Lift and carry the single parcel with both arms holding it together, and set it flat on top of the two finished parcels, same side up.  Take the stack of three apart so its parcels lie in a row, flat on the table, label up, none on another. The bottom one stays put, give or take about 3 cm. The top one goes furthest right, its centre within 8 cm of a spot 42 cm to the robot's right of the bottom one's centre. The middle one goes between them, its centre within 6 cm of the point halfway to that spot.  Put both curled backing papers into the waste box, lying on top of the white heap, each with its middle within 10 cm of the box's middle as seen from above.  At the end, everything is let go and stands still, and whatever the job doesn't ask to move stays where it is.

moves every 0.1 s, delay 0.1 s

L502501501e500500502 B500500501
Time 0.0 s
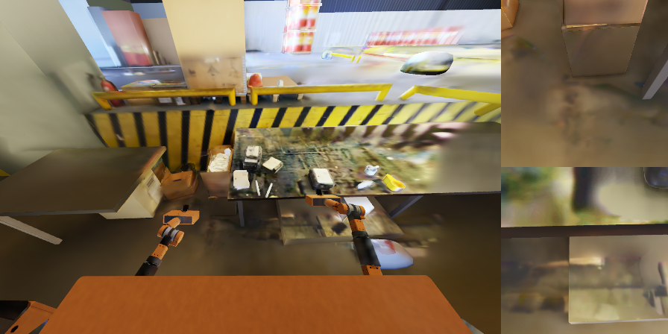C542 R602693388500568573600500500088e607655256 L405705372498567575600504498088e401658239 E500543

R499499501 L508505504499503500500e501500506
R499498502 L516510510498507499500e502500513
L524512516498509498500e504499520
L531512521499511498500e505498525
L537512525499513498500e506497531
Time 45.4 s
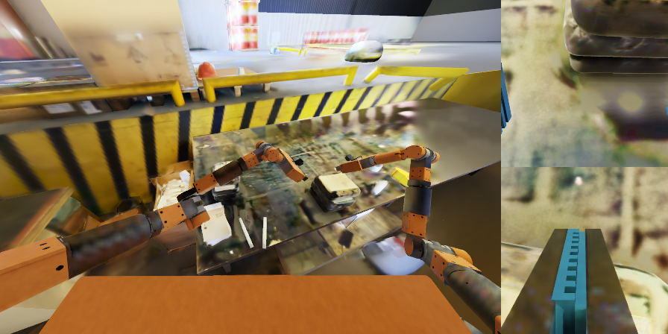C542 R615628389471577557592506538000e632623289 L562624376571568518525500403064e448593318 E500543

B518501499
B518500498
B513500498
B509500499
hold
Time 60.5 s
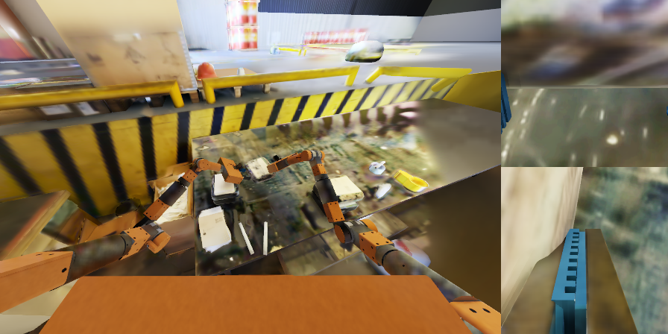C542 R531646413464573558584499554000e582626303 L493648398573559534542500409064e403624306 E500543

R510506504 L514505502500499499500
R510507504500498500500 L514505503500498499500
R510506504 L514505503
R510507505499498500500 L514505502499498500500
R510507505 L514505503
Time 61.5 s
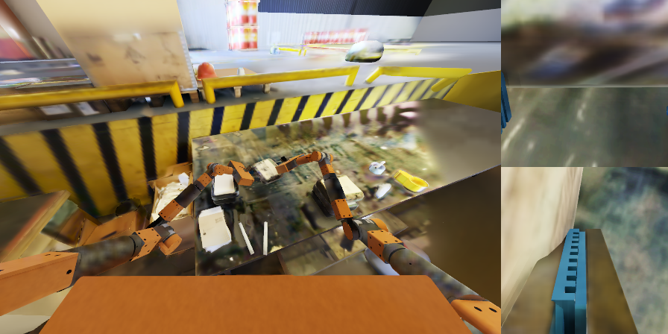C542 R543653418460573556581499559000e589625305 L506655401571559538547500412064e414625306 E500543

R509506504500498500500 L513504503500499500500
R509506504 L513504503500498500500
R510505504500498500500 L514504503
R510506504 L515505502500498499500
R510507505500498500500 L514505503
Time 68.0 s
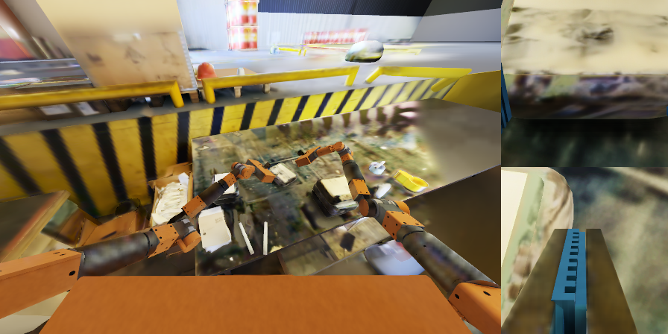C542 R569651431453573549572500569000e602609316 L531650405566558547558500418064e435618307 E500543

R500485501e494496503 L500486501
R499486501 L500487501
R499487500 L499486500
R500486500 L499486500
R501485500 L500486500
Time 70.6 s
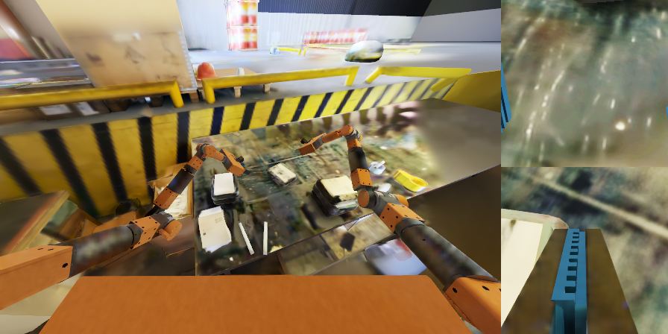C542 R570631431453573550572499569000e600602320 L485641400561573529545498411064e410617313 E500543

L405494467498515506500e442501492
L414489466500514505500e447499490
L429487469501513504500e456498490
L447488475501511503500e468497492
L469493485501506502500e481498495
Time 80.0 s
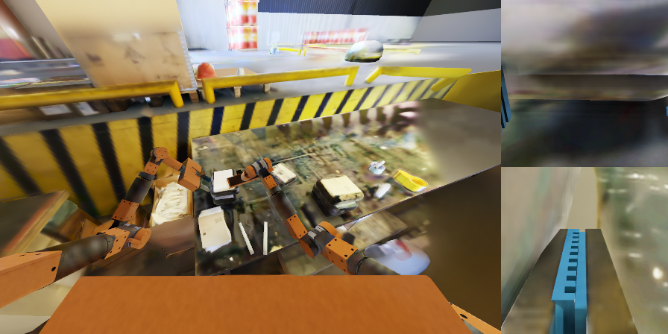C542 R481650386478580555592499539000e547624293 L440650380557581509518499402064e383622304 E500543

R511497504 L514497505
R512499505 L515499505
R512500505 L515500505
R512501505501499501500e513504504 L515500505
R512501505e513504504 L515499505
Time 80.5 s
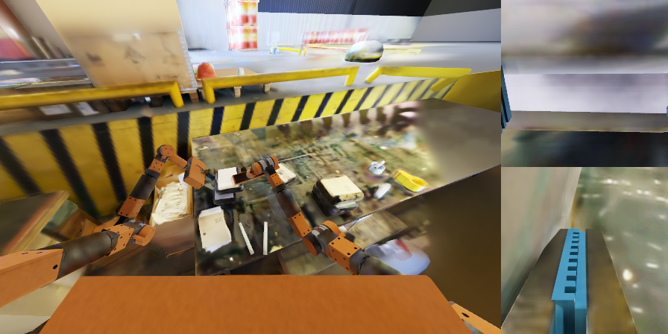C542 R488649388477580555592499540000e551624295 L446649382557581509518499402064e387621306 E500543

R513501506 L516500505
R512501505 L516500505
R511500504 L514500504
R511500504 L514500504
R511501505 L515500504500500500500
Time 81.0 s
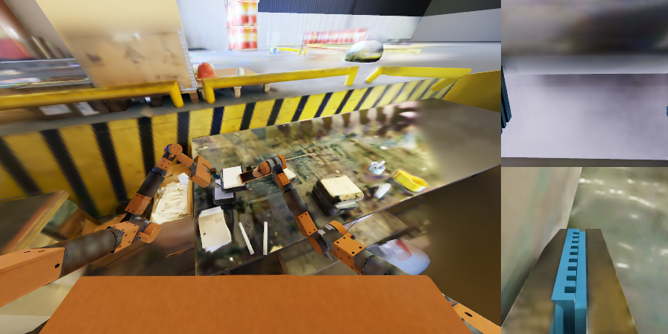C542 R494649391476580556592499540000e556626296 L453649385557581509518499402064e392620309 E500543

R512501505 L515500505
R512501505 L515500505
R512501505 L515501505
R512501505 L515500505
R512501505 L515500504
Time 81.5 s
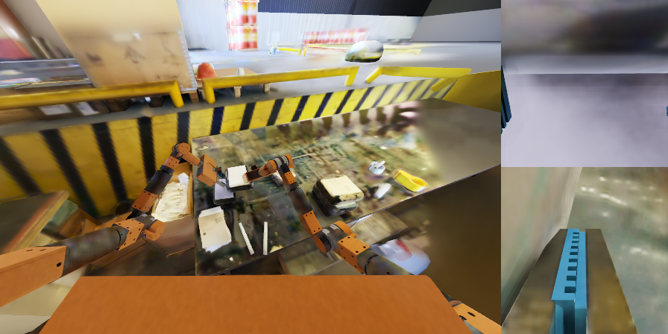C542 R501650394476580556592499540000e561627297 L459650387557582509518499402064e397618311 E500543

R511501504500499500500 L514500504
R511501505 L514500505501500500500
R512501505 L515500505
R512501505 L516501504
R512501505 L515501505
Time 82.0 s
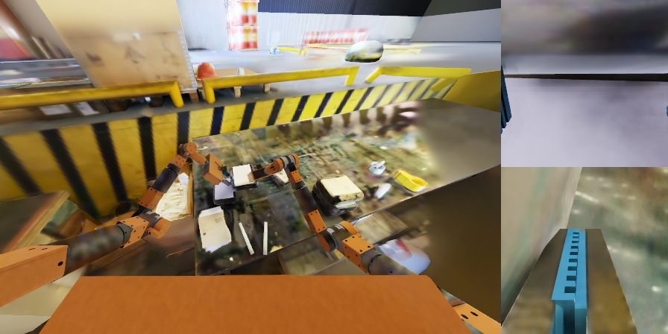C542 R508650396476580556591499540000e565628298 L466651390557582510519499402064e401617313 E500543

R512501505 L515500505
R512501505 L515499505
R512501505 L515500505
R511501504 L515500504500500499500
R511501504500499501500 L515500504
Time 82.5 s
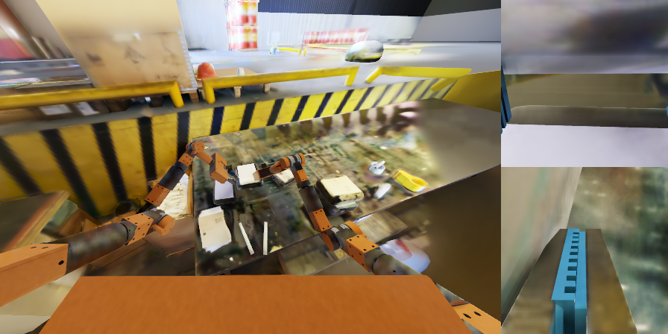C542 R515651399476580556591499540000e569628299 L473651392557582510519499402064e406614315 E500543

R511501505 L515500504
R512501505 L515500505
R512502505 L515500505
R512502505 L515500505500500500500
R512501505 L515500505
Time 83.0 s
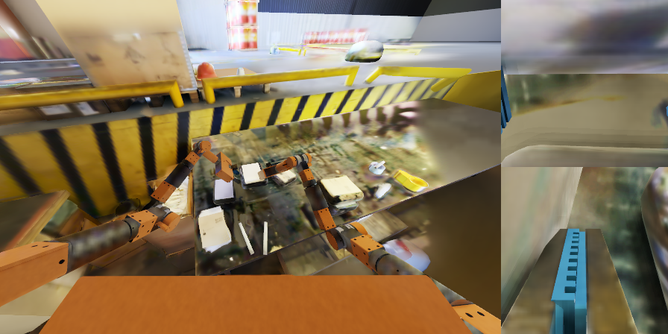C542 R522652401475579555591500541000e574629299 L480652395557582510519499402064e411612317 E500543

R512501505 L515500505
R511501505 L515500504
R509504503 L512503503
R507508502 L510506503
R502511501 L506510502
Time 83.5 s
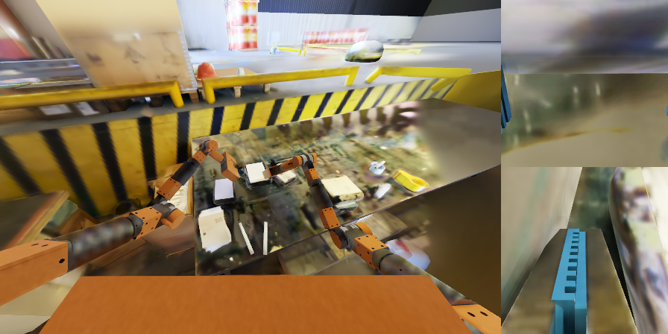C542 R528653404475579556591500541000e577629300 L486654397557582510519499402064e416609318 E500543

R500513500 L503512500
R498513499 L501513499
R498513499 L502512500
R499512499 L502511500
R499510499 L502509499
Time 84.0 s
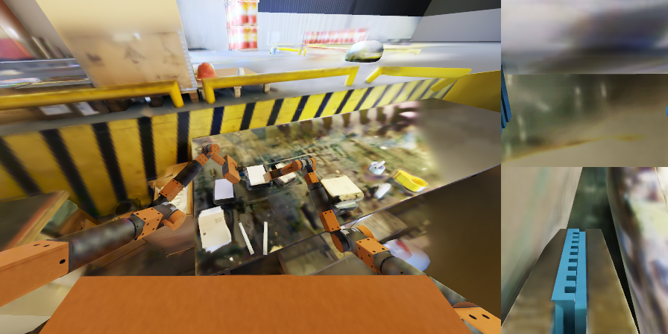C542 R529660404475579556591500541000e578631298 L487660398557582510519499402064e417609318 E500543

R498508499 L502508499
R498508499 L502507500
R498507500 L501506500
R498507500 L501506500
R498506499 L502505500
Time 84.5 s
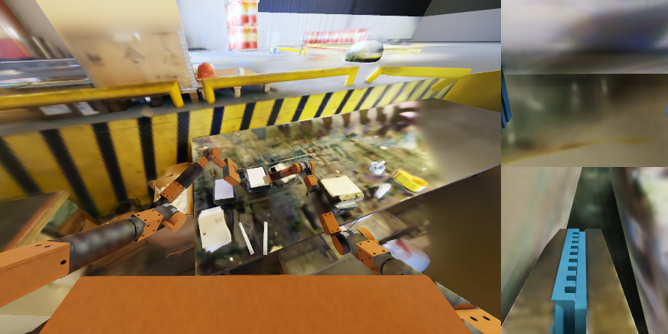C542 R529664404475579555591500541000e578632296 L487664398557582510519499402064e417610317 E500543

R499505499 L502505499
R498504499 L502504499
R498505499 L502504500
R498505500 L501504500
R498503500 L502503500
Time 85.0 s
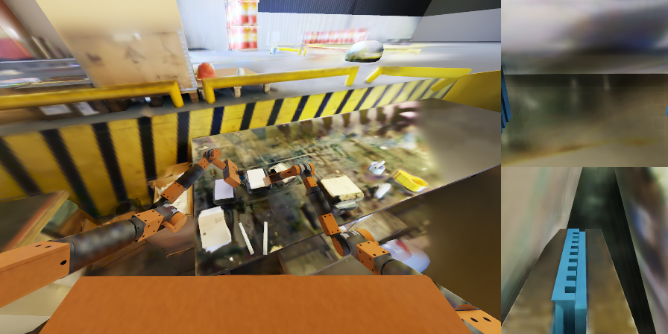C542 R529667404475579555591500541000e578633295 L487667397557582510519499402064e418611317 E500543

R499503499 L502503500
R498504499 L502503500
R498505499 L502503500
R498504500 L501504500
R498504500 L501504499
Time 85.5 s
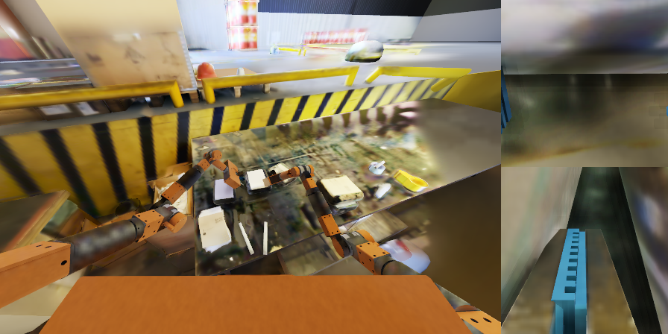C542 R529669404475579555591500541000e578633295 L487669398557582510519499402064e418611316 E500543

R498504499 L502504500
R499503499 L502503500
R498502499
hold
L502499500
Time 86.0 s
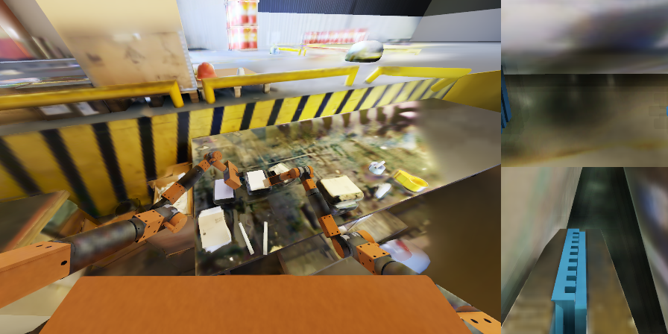C542 R529670404475579555591500541000e579634294 L487670398557582510519499402064e418611316 E500543

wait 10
R504499501 L496499499
R510499502 L490498498
R508494502 L492494498
R506490501 L495490499
R503487501 L497488500
R501486501 L498487500
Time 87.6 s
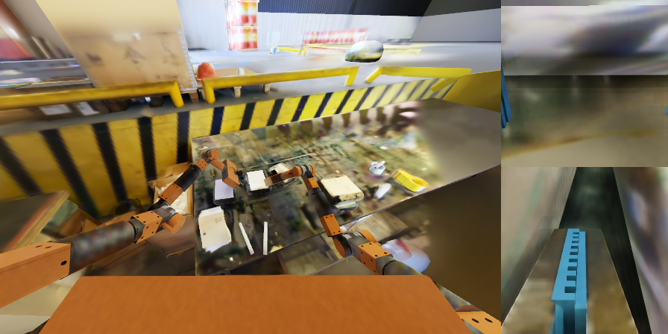C542 R530667404474579555591500542000e580633295 L485666397558581511518500402064e416612316 E500543

R500485501 L499486500
R501486500 L500486500
R501486500500499500540 L499486500500499500472
R501486501500499500540 L499486500500499500472
R501486502500500500540 L499486500500500500481
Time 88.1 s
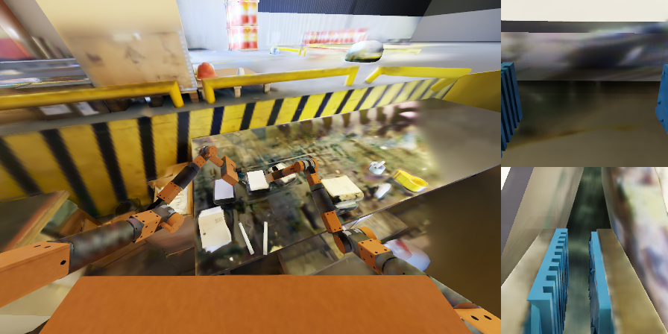C542 R530660404474580555590500543014e580631297 L485659396558581510519499402049e415612316 E500543

R501486501500500500540 L499486501500500500493
R501490500500500500540 L499490501
R501494500500500500540 L499494500
R500497500500500500531 L499498500
R500499501500500500519
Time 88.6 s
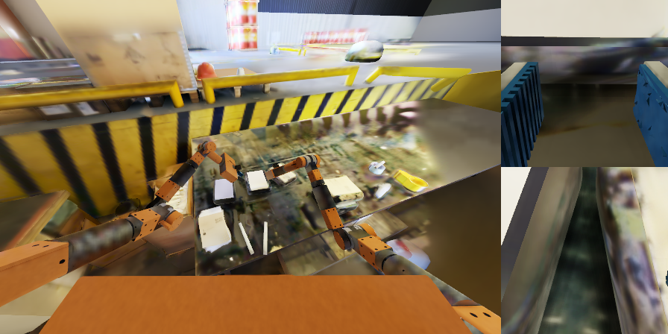C542 R531655404474580554590500543075e580630299 L484654396558581511519499402037e414610317 E500543

R500500501500500500507
hold
hold
L501501498e501501499
L503502493498499502500e503503498
L505505486495497504500e505504497
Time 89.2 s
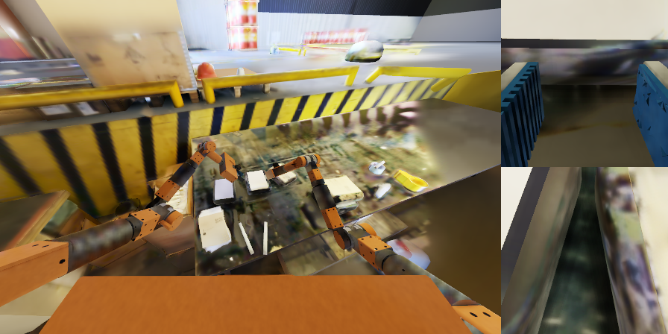C542 R531655404474580555590500543088e580629300 L484653396557581511520499402037e415611317 E500543

L507507479492495505500e507506495
L508508474491493506500e510509493
L509507471491492507500e512510492
L509507467490490508500e513510491
L508506466490488509500e514511490
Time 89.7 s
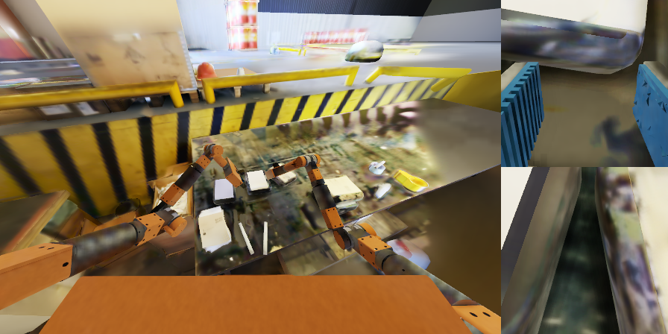C542 R531655404474580555590500543088e580629300 L487657384546589504533487407036e419614314 E500543

L507504466491487509500e515511490
L506502466492486509500e515511489
L505501467493485509500e515510489
L504499469494485509500e514509489
L503498472495485508500e514508490
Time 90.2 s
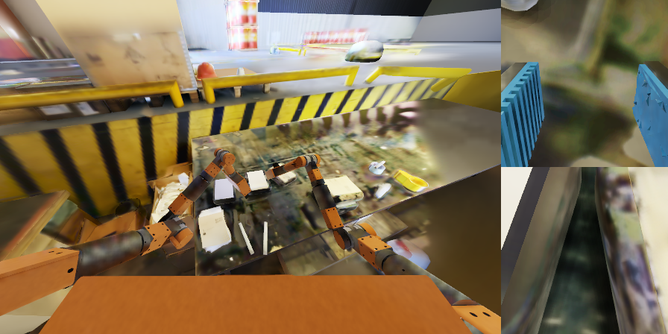C542 R531655404474580555590500543088e580629300 L489658366529596500560482422036e426619309 E500543

L502497476497486507500e512508490
L501496479498487505500e510507491
L501496483498489504500e509506492
L501498487499492503500e507504494
L501498492500495502500e504502497
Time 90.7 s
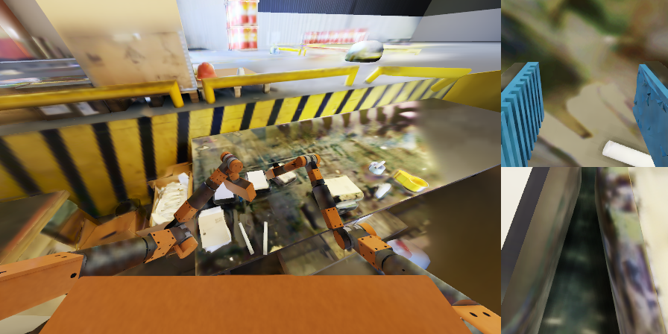C542 R531655404474580555590500543088e580629300 L489656355518598501579486440036e431623304 E500543

L500500497e501501499
hold
hold
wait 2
L500502498e501501499
L500505494499496501500e503504495
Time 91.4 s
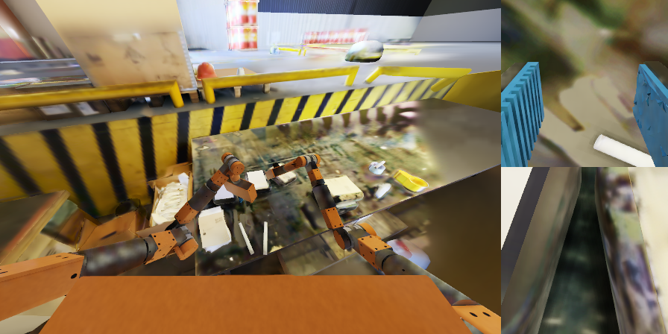C542 R531655404474580555590500543088e580629300 L489656354517599501581487443036e433624303 E500543

L500509489499490503500e506508490
L501513483499486504500e508512485
L502515477499483505500e510515480
L502516474499480505500e512516476
L502515471500478504500e513517473
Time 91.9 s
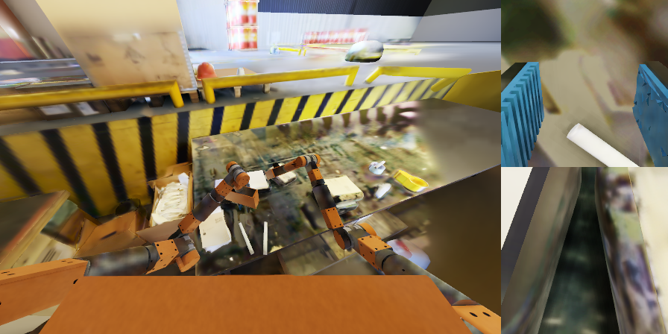C542 R531655404474580555590500543088e580629300 L489661346509599504593492464036e436629296 E500543

L502514469500477504500e514517470
L503512468500476504500e515515469
L503509468501475503500e514514469
L503506469501476502500e513512470
L502504471501477501500e512510471
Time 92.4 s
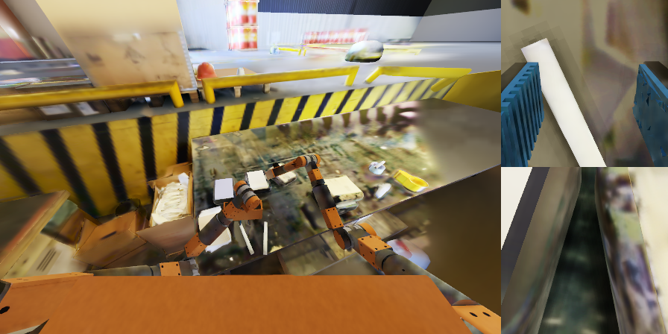C542 R531655404474580555590500543088e580629300 L489667331500600507600500510036e443636281 E500543

L502502475502479500500e510508474
L502502479501483500500e508506479
L501501484501488500500e507504484
L501500491501493500500e504502491
L501500496e502501497
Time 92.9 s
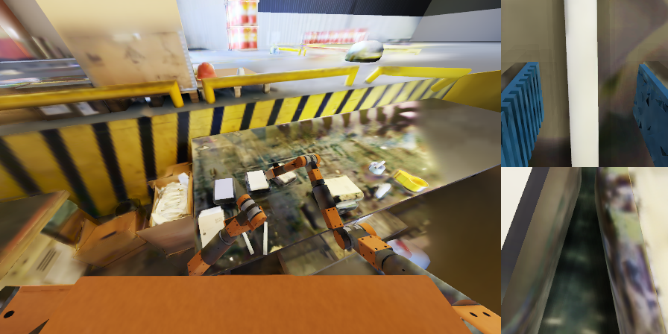C542 R531655404474580555590500543088e580629300 L490668320496599509591500541036e447640270 E500543

hold
hold
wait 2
L500504499
L500507499
L500508499
